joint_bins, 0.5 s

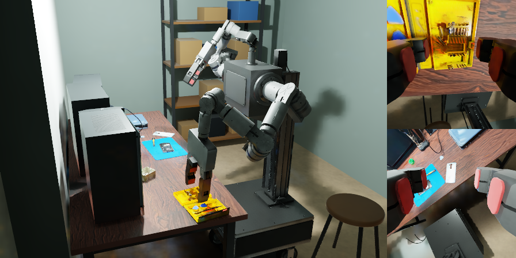R joints 141 30 -36 -116 -18 -124 -80, 182 -510 340, 57 -2 -82, -52 -78 -35, 106. L joints -138 -64 125 -102 -62 113 -56, 445 351 37, 2 -22 -97, 7 -97 22, 106. Camera 935 1680 852, -32 -88 -34, -94 34 0

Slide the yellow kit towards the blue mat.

128 128 128 128 128 128 128 255 129 128 128 128 129 127 129 255
